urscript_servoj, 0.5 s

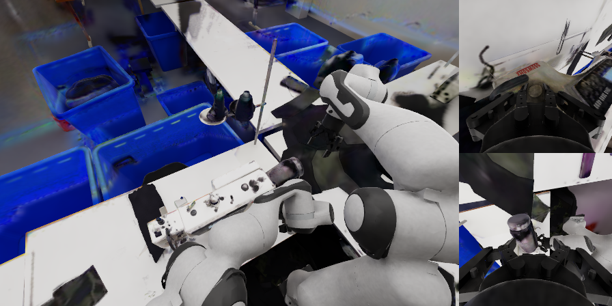R joints -9 3 -30 -103 11 83 15, 399 -542 373, -19 36 -91, -96 13 25, 85. L joints -40 52 -42 -86 71 87 45, 353 -263 117, 55 48 -69, 1 82 57, 31. Camera 149 0 1004, 52 -27 -81, -46 -89 0
servoj([-0.1606, 0.0540, -0.5307, -1.7934, 0.1857, 1.4552, 0.2534]) # right
rq_move(0) # right
servoj([-0.7018, 0.9076, -0.7350, -1.5048, 1.2321, 1.5212, 0.7779]) # left
rq_move(161) # left

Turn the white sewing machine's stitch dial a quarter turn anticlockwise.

servoj([-0.4933, 0.7763, -0.8186, -1.7544, 1.2818, 1.8192, 0.5846]) # left
rq_move(255) # left
